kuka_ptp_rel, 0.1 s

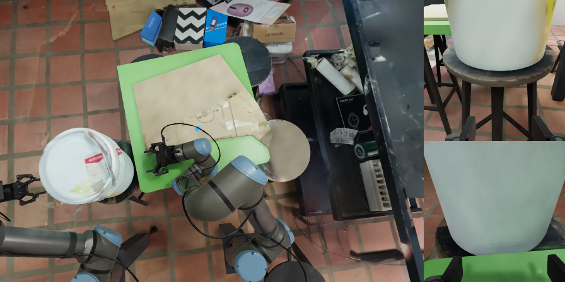R joints -56 -133 -119 25 142 -39, 459 92 66, -7 90 -43, 100 7 0, 87. L joints -23 -135 -90 -106 61 165, 405 588 -2, 14 -91 -40, -99 -15 0, 61. Camera 296 -139 1227, 20 -7 -98, -11 -99 5

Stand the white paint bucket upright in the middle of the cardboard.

R: PTP_REL {A1 0.45, A2 -0.98, A3 1.41, A4 -0.79, A5 0.38, A6 -0.21}
R: GRIP(87.0)
L: PTP_REL {A1 -0.44, A2 -1.24, A3 -0.71, A4 0.90, A5 -0.51, A6 0.31}
L: GRIP(61.8)
